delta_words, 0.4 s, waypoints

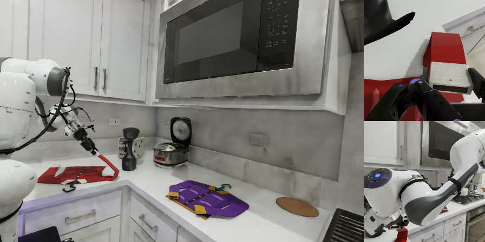R -516 271 1077, 62 77 17, 27 0 -96, 53. Camera 440, 0 4 100, 100 -7 0

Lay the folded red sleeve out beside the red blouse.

R right 50 up 30 away 10 tipnear 3 cw 1 tipleft 10 close 40
